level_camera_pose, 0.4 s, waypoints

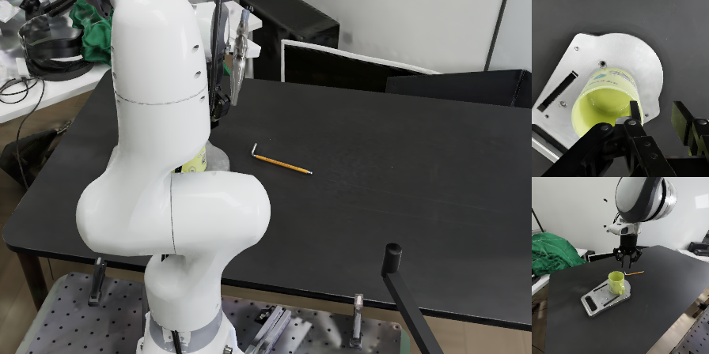R -123 877 1140, -1 100 1, 67 1 -74, 34. Camera 1045, 0 68 74, 100 0 0
R469719535499600501567501426034

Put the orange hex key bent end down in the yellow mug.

R489729536488599497525500403034
